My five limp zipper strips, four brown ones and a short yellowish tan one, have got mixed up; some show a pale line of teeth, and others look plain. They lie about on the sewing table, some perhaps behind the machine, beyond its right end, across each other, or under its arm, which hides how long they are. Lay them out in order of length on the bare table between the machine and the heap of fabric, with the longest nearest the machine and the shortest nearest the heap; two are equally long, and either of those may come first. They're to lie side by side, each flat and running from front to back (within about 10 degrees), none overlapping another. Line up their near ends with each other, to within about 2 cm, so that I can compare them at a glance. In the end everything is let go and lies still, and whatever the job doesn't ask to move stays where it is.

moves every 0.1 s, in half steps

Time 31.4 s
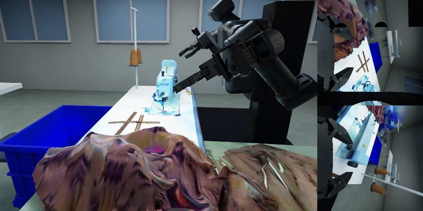C518 R540548661421557476469498595108e636564636 L517553443428557539548500588108e627558442

R501508511499502498460
R501516520498506496460
R503536544498514492460
R503554562499520489460e530484500
R496576573498526488472e524490494
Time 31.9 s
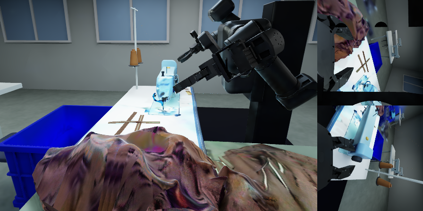C518 R540556672422561486481499598057e638563635 L517553443428557539548500588108e627558442

R492592579497530486483
R474604566496532488492
R462606556498534492500
R454608545498532492500
R450608542496532493500
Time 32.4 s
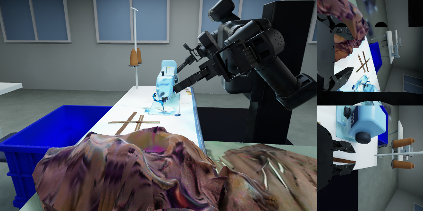C518 R533582690428568511514499599045e632568631 L517553443428557539548500588108e627558442

R452594532495526496500
R456582523495522496500
R468556517498516496500
R476534506496508497500
R488516504e493500504
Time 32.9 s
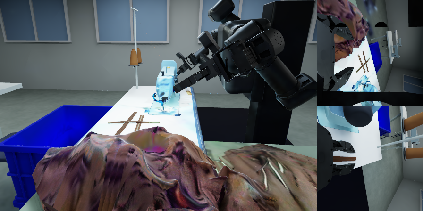C518 R525598696432571520529500596045e621573627 L517553443428557539548500588108e627558442

R496504502
hold
hold
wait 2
R496512505
R488524507
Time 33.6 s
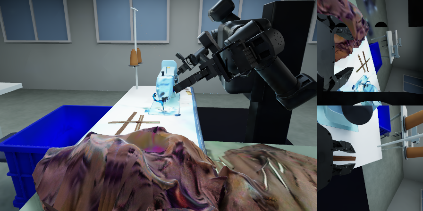C518 R524599697433571521529500596045e621573628 L517553443428557539548500588108e627558442

R475540509500502500500
R465552512
R475548504
R488536499
R496524500
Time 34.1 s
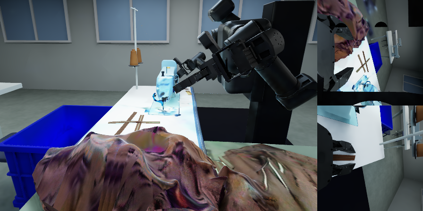C518 R519609699433571521530500595045e618574626 L517553443428557539548500588108e627558442

R496516497e511496503
R496510497e515494508
R502508499
R501508497
R498506496
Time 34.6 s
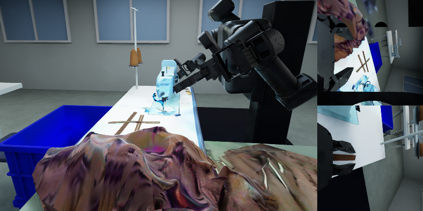C518 R519611699433571521530500595045e620574627 L517553443428557539548500588108e627558442

R498506496
R498508496
R498506496e510496506
R500506496e510496506
R503506496
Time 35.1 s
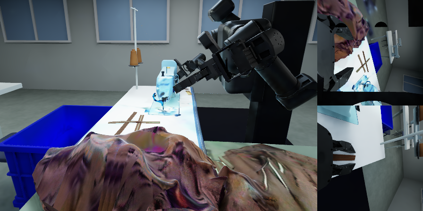C518 R519611700432570522530500595045e621573627 L517553443428557539548500588108e627558442

R501506497
R501506497
R501506497
R501506497
R501506497
R501506497
R501506497
R501506497
R501506497
R501506497
R501504497498502501467
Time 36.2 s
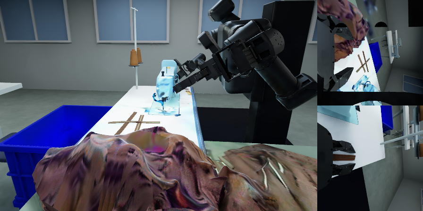C518 R519611700432570522530499595041e621573627 L517553443428557539548500588108e627558442

R501502497498502501467
R503504496497500499475
R504506495497500499489
R504506495499500498488
R503506496499500498488
R503498496
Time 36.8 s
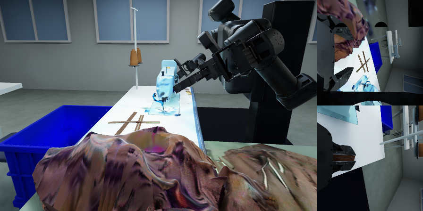C518 R519611700432570522530499595024e620573627 L517553443428557539548500588108e627558442

R503490496
R501490497
R498492501e506496508
R496492502
R499492503
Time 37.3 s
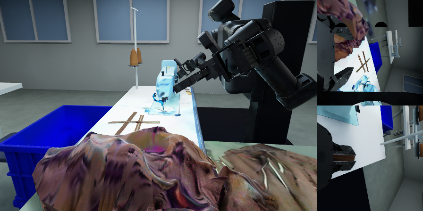C518 R519611699433571521530500595024e621573628 L517553443428557539548500588108e627558442

R497492504
R497492504
R497492504
R497492504
R499494503
R499496503
hold
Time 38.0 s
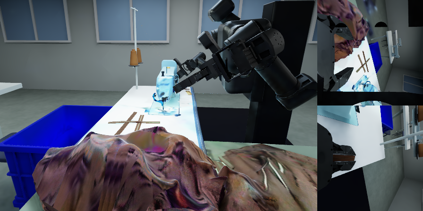C518 R519610699433571521530500595024e621573628 L517553443428557539548500588108e627558442

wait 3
R502486499
R503472496
R514444488502496508490
R525424480502492512490
R539418479504490512490
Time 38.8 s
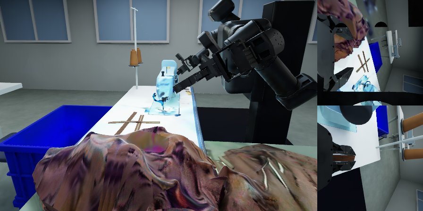C518 R522597696428566519526501597024e626571629 L517553443428557539548500588108e627558442

R541416476504490512490
R547422468504484507490
R547426461503478505490e565466511
R558426447503462501490e582448522
R571426433503448496490
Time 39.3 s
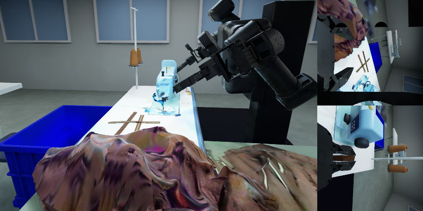C518 R534576682421561498499501600024e641563630 L517553443428557539548500588108e627558442

R571440421504440491490
R567452408505436488490
R551470391506436486490
R537480378508438485490
R522492366507440487490
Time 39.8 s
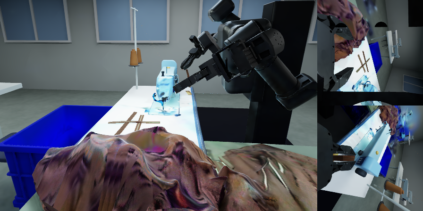C518 R546566653441569459444500583024e654548638 L517553443428557539548500588108e627558442

R515498365507442492490
R512506360503438496490
R512508360498436501490e497466540
R513510362490434503490e485466549
R516514365486432503490
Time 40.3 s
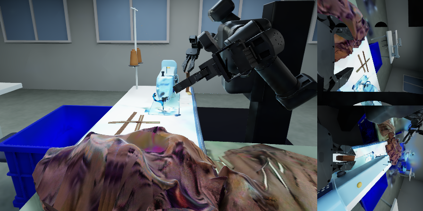C518 R549566618472568433407499538024e652541647 L517553443428557539548500588108e627558442

R510518374483442502490
R507520381485452501490
R501528395488472499490e457488543
R498534406493488499490e469490530
R503542408496494497490
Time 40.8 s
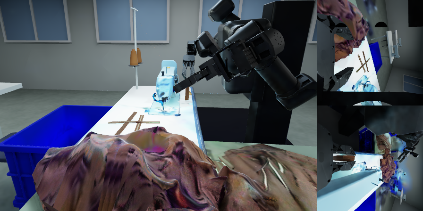C518 R548573590490561422401499511024e642540658 L517553443428557539548500588108e627558442

R502546410
R502556418496496497490
R502564422495496498490
R501570429
R502570431
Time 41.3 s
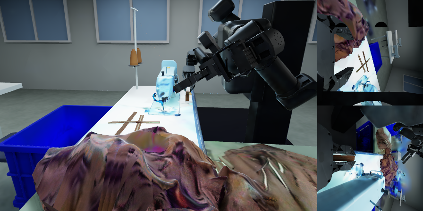C518 R547588571491560420401499511024e633543660 L517553443428557539548500588108e627558442

R499570430496498497490
R499572430
R499564435
R498554437495498498490
R498540445e487546462
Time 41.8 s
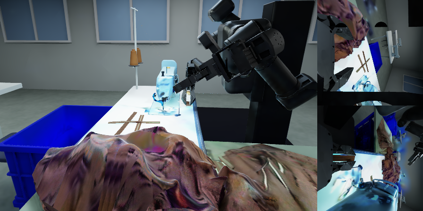C518 R546604555492558419400500510024e625553656 L517553443428557539548500588108e627558442

R498532454
R497522461
R499518469
R500508482500500500514
R501502493500500500514
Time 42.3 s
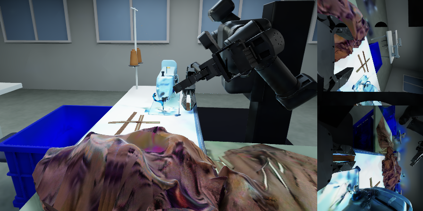C518 R545608548492557418400500510028e623559651 L517553443428557539548500588108e627558442

R499500498502500499511
R501500497500500500505
R503498496
hold
hold
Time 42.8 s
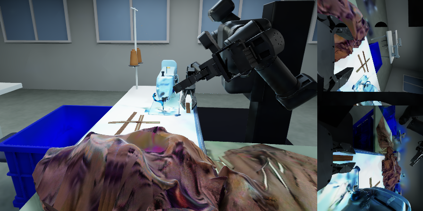C518 R545608548492557418400500510036e623559651 L517553443428557539548500588108e627558442

hold
hold
R500488500502500499513 L491506509500500500460
R500474500500500500513 L482514517500500500460
R501442511498500501510 L462530539500502500460
R505424527 L444544557500504500460
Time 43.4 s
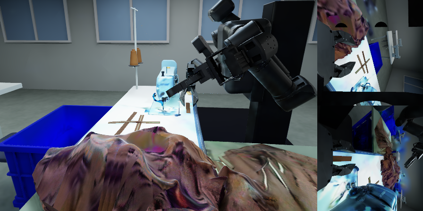C518 R546601549492557418401501510048e624556653 L511558447428557538547501588067e624560442

R509424552499500498500 L430556578503506501465
R514436574 L421564585503504501476
R511460598500498500500 L424566595501500497487
R514476608 L428566599502494495495
R510498626500498500500e564462493 L435562607501488493500
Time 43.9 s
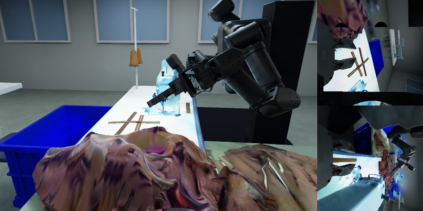C518 R550588571496555417400502506049e634545659 L492575467427560534543500590038e610569447

R512504634499496503500e555478484 L439562612499482489500
R507510637499498503500 L454544601500486491500
R509510636501496502500 L466530586502488495500
R509514636505496502500 L478518552501490497500
R508516634508498502500 L487510539501496497500
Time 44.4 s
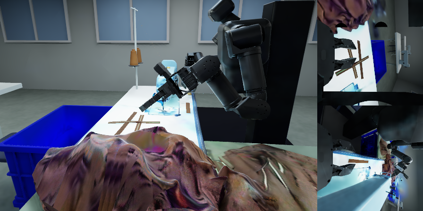C518 R554590604500556417400500500049e641540658 L482585486427564524530499595037e595578461

R510518630510498502500 L485514531498490496500e480500497
R512520629513496502500 L481522537499486494500
R511520628516496501500e479460536 L474528545499478494500
R513522627518498500500e475452543 L472536562499476494500
R517522613518496500500 L473540585501476493500
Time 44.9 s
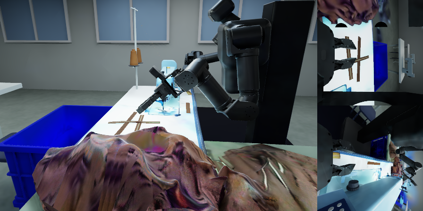C518 R559596636503566425400500496049e637534664 L477593497427568509512500599037e589581469

R516520598513498500500 L471540590501472493500e474516609
R506512567509498500500e479470525 L480526578502482495500e481506567
R500506543507500501500e480460526 L490520549500490496500
R504504520 L492508520499494498500
R504502507 L499502512
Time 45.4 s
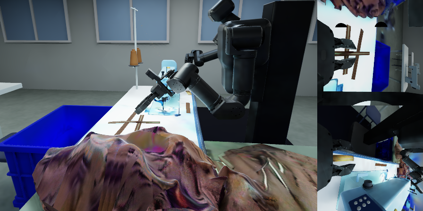C518 R560599649504571430400500495049e633528668 L473598510429571499499500600037e586583485

hold
hold
hold
L491510500
L485520501
L475538504
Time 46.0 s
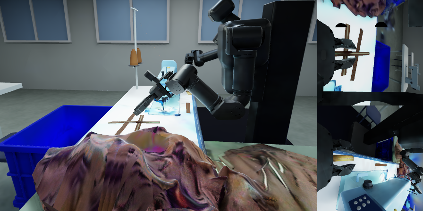C518 R560598649504571430400500495049e633528668 L471601510429570499498500600037e585582483

L469548505e484494440
L480546504e490492438
L492540498
L500524504
L503518501
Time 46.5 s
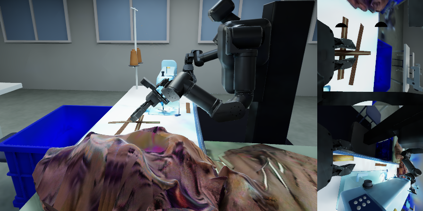C518 R560598649504571430400500495049e633528668 L467609510429570499498500600037e583581473

L502512499e497494470
L502512499e496492466
L501510497
L501504502
L500504500
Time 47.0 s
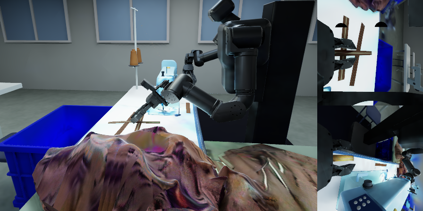C518 R560598649504571430400500495049e633528668 L467611510429571499498500600037e583580469

L500506500e496494480
L500506500e496494480
hold
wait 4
L502504499
L502506499
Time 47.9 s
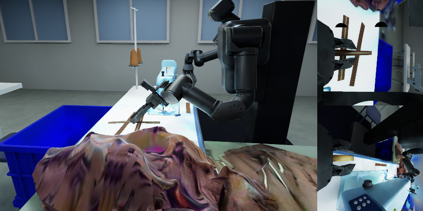C518 R560598649504571430400500495049e633528668 L467611511429570499498500600037e582580467

L502508499
L502508499e499496485
L504506500e499496485
L504506500
L503506501
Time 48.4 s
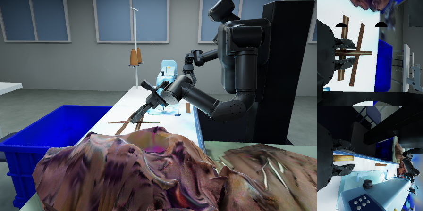C518 R560598649504571430400500495049e633528668 L466611510429570499498500600037e582579465

L503506501
L503506501
L503506501
L503506501
L504506500
L504506500
L503506501
L503506501
L503506501
L503504501500502500474
L503502501500502500474
L504504498499500498480
L504504500499500498487
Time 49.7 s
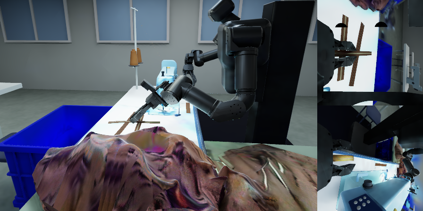C518 R560598649504571430400500495049e633528668 L466611511428570499499500600024e582579465

L504504500499500498487
L504504500499500498487
L504496500
L504488498
L500488500
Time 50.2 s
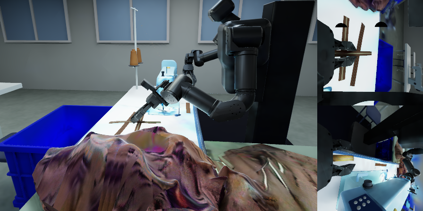C518 R560598649504571430400500495049e633528668 L467611510430571499499501600024e582579465

L498490501
L496490502
L496490500
L496490500
L496490502
L496490502
L497494499
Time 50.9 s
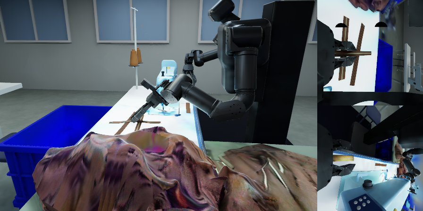C518 R560598649504571430400500495049e633528668 L467610510429571499499500600024e582579465

L497496499
hold
hold
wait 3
L513498502500504500490
L525498505
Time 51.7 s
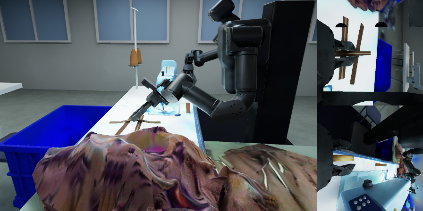C518 R560598649504571430400500495049e633528668 L468609511429570500500500600024e583579464

L553502510500510500490
L574502515501516497490
L585502516499518498490
L584500514500516500490
L588504517499516498490
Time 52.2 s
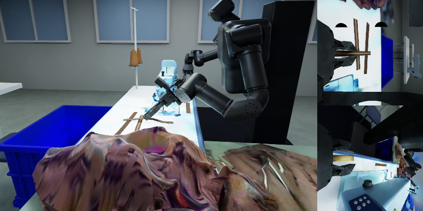C518 R560598649504571430400500495049e633528668 L486608515429570510514500599024e595576455

L587504515499516498490
L586504518499518498490
L589506518499518498490
L586506518499518498490e561464465
L587506519501518497490e557462467
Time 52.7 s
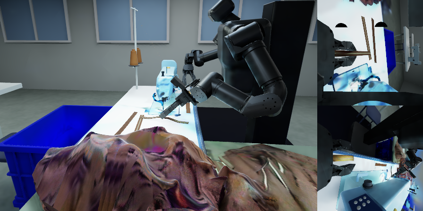C518 R560598649504571430400500495049e633528668 L507608519432570521529500596024e609568445

L566504513501512497490
L547506507499508498490
L522502504499504498514
L513502502501502497514
L502500499500500500511
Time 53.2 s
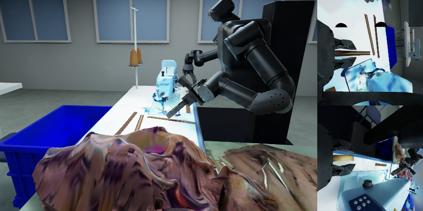C518 R560598649504571430400500495049e633528668 L514608521433570524534500594034e614564441

L502502499500500500505
L503502501
L504504500
L504504498
hold
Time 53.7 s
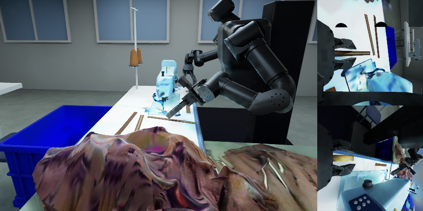C518 R560598649504571430400500495049e633528668 L515608520433570524534500594037e614564440

hold
hold
L500488500500500500507
L500474500500500500507
L486456499498506501505
L473448496498512501500
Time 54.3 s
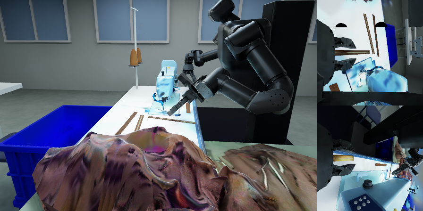C518 R560598649504571430400500495049e633528668 L515603521436572527538499593043e609564440

L438462485498524501500
L415488481495538498500
L403500467490542498500
L411500473491546496500
L424500472490544494500
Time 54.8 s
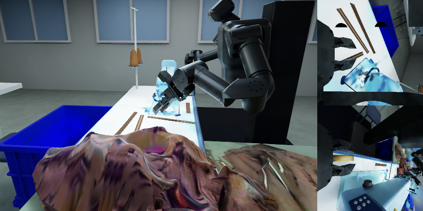C518 R560598649504571430400500495049e633528668 L498602518455576546570499571043e582555429

L434496474490540494500
L445494477491538496500
L449494477491536496500
L454496477491540496500
L453494475490542498500
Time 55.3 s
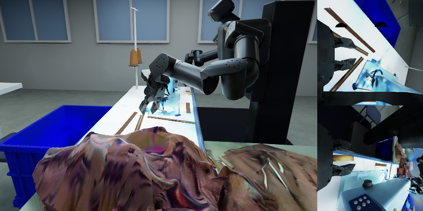C518 R560598649504571430400500495049e633528668 L486601512478582553592499539043e562541426

L454496468490546498500
L456496464493552499500
L461496464496546500500
L469496467497538499500
L477496478498524501500
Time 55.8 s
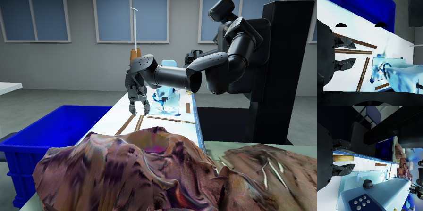C518 R560598649504571430400500495049e633528668 L478600504501584554600500498043e551538431

L484498486498512501500
L493498495
L495498498
hold
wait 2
L498510505
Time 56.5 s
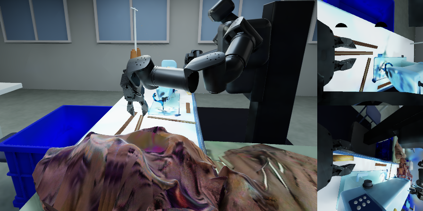C518 R560598649504571430400500495049e633528668 L476600503503585553600500494043e549538432

L498522510
L500540518
L500554521
L503548514
L502536504
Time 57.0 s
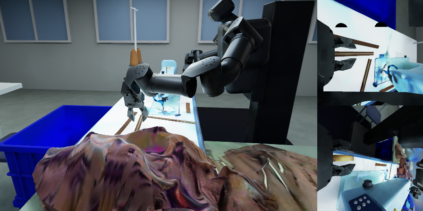C518 R560598649504571430400500495049e633528668 L476609507503585553600500494043e548542436

L502524499
L503518501
L502512499
L502510499
L500506500
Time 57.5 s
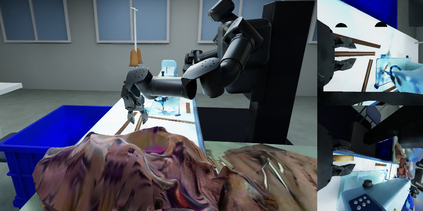C518 R560598649504571430400500495049e633528668 L476612507503585553600500494043e548543436

L500504500
L500502500500500500468
L500502500500500500468
L499502498500498500476
L501504497500498500490
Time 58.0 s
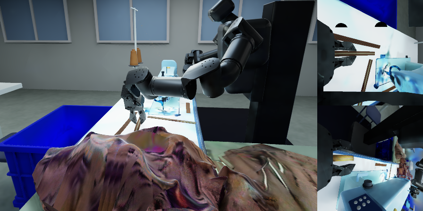C518 R560598649504571430400500495049e633528668 L476612507503584553600500494022e548543437

L502504499500500500490
L502504499500500500490
L504496498
L502488499
L502488499
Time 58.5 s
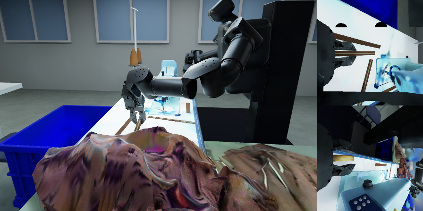C518 R560598649504571430400500495049e633528668 L476612507503585553600500495022e548543436

L499490503
L496490502
L498492501
L496492502
L497492504
L499494503
L499496503
